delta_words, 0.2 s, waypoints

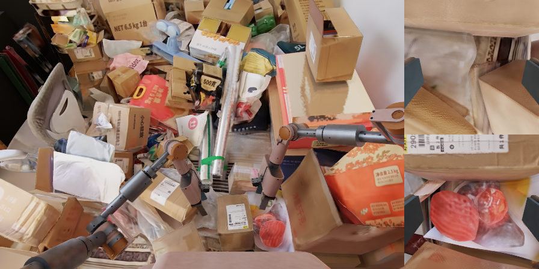R 204 864 439, -19 92 -33, 4 34 94, 78. L -16 902 434, 38 86 -34, 1 -37 -93, 78. Camera 1074, -2 74 67, 100 2 0

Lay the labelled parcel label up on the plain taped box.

R left 5 down 13 near 3 tipnear 2 cw 1 L right 9 down 6 tipnear 1 cw 3 tipright 1
